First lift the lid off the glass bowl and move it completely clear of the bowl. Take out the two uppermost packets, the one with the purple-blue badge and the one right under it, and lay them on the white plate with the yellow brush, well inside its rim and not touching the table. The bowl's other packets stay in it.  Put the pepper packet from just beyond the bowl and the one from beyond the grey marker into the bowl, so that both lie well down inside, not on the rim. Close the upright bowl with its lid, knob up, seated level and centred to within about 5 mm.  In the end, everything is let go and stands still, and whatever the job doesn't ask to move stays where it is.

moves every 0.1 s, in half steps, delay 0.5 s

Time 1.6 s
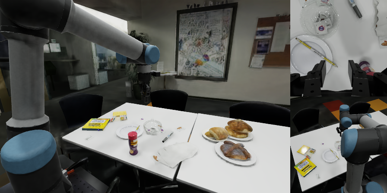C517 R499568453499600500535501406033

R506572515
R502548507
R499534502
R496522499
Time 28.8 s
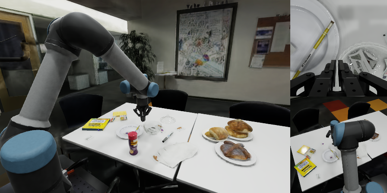C517 R493609473500600499595501532005

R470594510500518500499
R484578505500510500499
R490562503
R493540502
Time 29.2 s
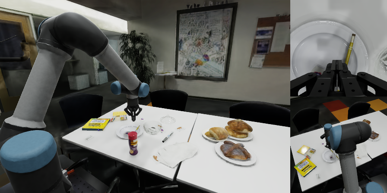C517 R477611478500600500600500494002

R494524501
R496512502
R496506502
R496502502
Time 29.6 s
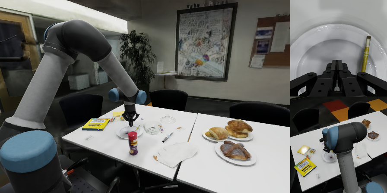C517 R472622480500600500598500481002

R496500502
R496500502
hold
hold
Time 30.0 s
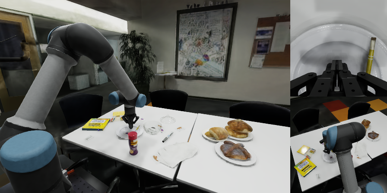C517 R471627480500600500598500480002

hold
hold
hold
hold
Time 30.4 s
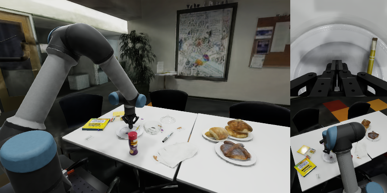C517 R471627480500600500598500480002

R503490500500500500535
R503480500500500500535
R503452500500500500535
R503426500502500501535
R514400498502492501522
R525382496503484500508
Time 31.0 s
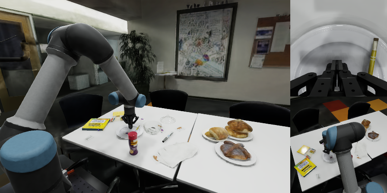C517 R471627480500600500598500480002

R553392489503466500500
R576406482501452498500
R602434474501434498500
R620456467501422498500
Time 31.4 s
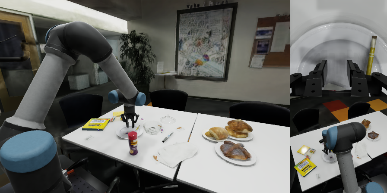C517 R471624480500600499598500480033

R632472464501414498500
R639480461503410500500
R632486464503414500500
R626490464500418500500
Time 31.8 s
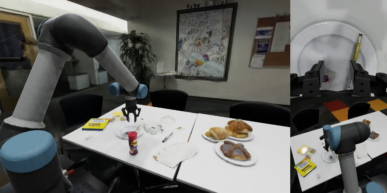C517 R475612478500600499600500492037

R607494470500430500500
R592494474500440500500
R570496480500454500500
R554496485500466500500
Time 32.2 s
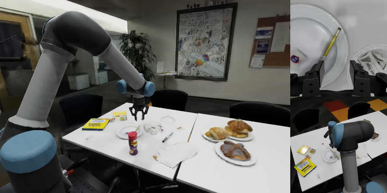C517 R490609474500600500597500526037

R536498489500478500500
R524498495500488500500
R515498496
R510498497
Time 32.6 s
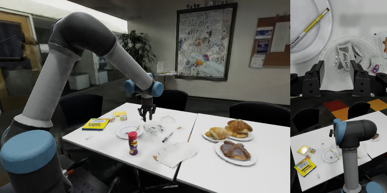C517 R502608470500600500584500554037

R508498499
R506498499
R506498499
R503498500
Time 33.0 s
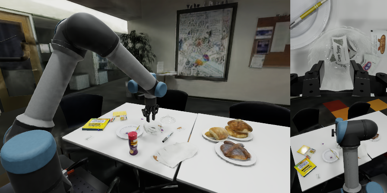C517 R507608469500600500578500563037

hold
hold
hold
hold
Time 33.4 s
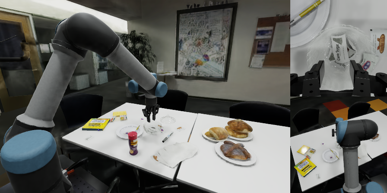C517 R508608469500600500577500564037

R499500502501494498500
R499500502504490495500
R496514505508478493500
R494528505510470490500
R494548505510472490500
R495566506508476493500
R495570506505484496500
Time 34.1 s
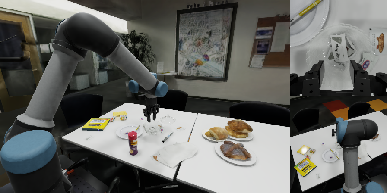C517 R508608469500600500577500564037

R496570505502490497500
R495558504
R496548502
R494534501
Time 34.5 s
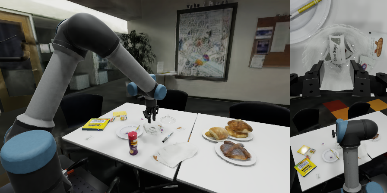C517 R508610469503600503571496570037

R494522501
R493514500
R493510500
R493506500
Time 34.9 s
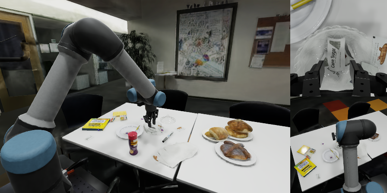C517 R509618470505600505566493574037

R493506500
R494504501
R496502499
hold
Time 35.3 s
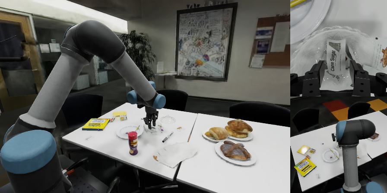C517 R509621470505600505566493575037

hold
hold
hold
hold
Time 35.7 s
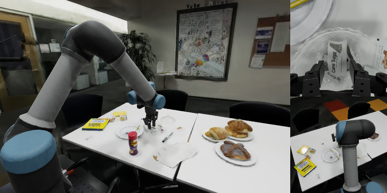C517 R508621470505600505566493575037

R500506503
R502514504
R502524504
R502530504
R502530504
R502526504
R502520504
R500514503
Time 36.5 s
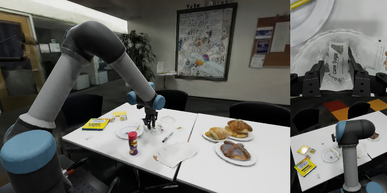C517 R508622470505600505566493575037

R502508501
R502504501
R502504501499502502484
R500504500499502502484
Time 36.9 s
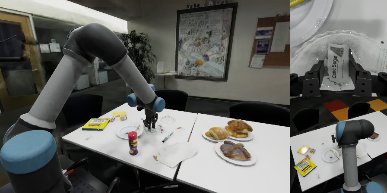C517 R508626470505600505566493575037

R500504500499500502484
R500504500
R500504500499500502492
R500504500500500500492
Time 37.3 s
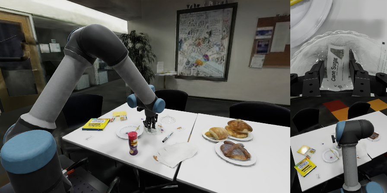C517 R508626470505600505566493575037

R500504500500500500492
R500504500
R498504499
R498506499
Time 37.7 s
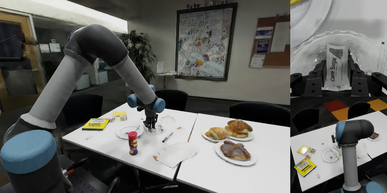C517 R508626470505600505566493575029

R498506499
R498506499
R497506498
R497506498
R497506498
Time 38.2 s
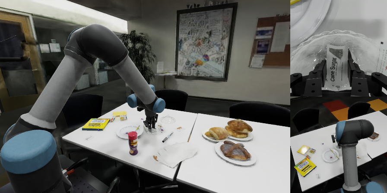C517 R508626471506600506566492575029

R497506498
R497504498
R498504499
R497504498
R497494498
R497484498
R496464495
R496444495
R496440495
R497442498
R498456499
R500470500
R500480500
R502486501
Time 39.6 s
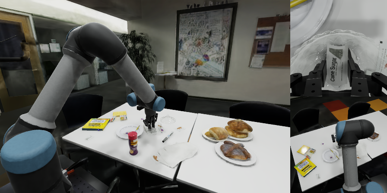C517 R508624470505600505566493575029

R502490501
R502494501
R502496501
hold
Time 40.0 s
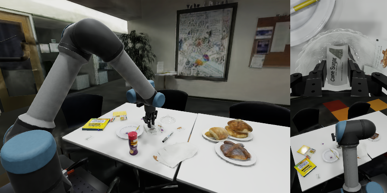C517 R507619470505600505566493575029

hold
hold
hold
R500494500
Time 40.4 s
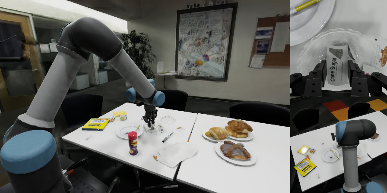C517 R507617470505600505566493575029

R500484500
R490462500499508502490
R482442501499514502490
R457444508498534503490
R436450515498552503490
R412466524498572503490
R393480530496586505490
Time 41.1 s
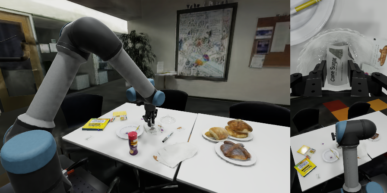C517 R507616470505600505566493575029

R380490533498596506490
R373498533497602508490
R370502533497604508490
R370506533497604508490
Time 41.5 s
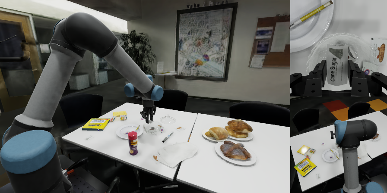C517 R503610471505600504574494567029

R384528528498594506490
R396548525500582507490
R422576517499560504490
R444600511499542504490
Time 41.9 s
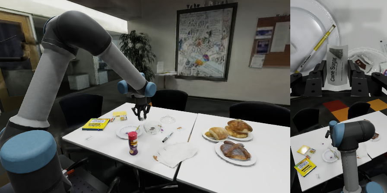C517 R490608475504600502594496534029

R465604504498524503490
R477600500499514502490
R485582496499506502490
R491568496
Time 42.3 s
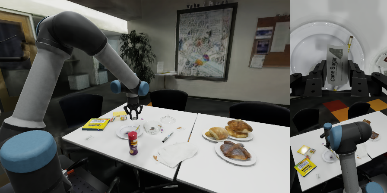C517 R478609479502600500600498498029

R492548494
R494534495
R494522495
R494516495
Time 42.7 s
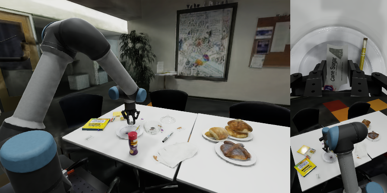C517 R472620481501600500598499481029

R494514495
R495512494
R495510494
R496508495
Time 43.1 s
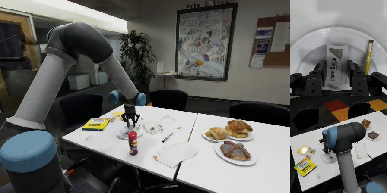C517 R472625481501600501598499480029

R497504498
hold
hold
hold
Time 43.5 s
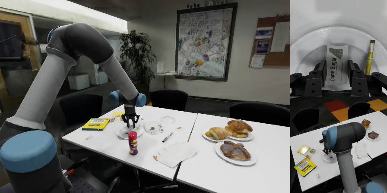C517 R472626481501600501598499480029

hold
R502498501500500500514
R502498501500500500507
R502498501500500500507
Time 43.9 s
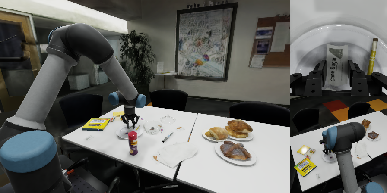C517 R471627480500600500598500481029

R502498501500500500507
hold
hold
hold
hold
